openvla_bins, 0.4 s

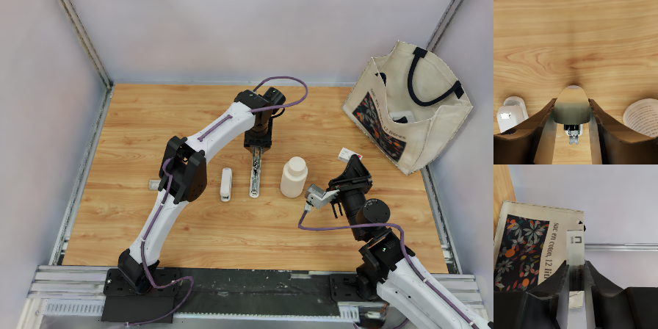R 270 -7 854, -20 -84 50, 0 -51 -86, 15. L 34 -51 1055, 4 22 98, 100 7 -5, 29. Camera 970, -1 -50 -86

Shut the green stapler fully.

128 128 128 128 128 128 32 124 135 119 169 130 125 49
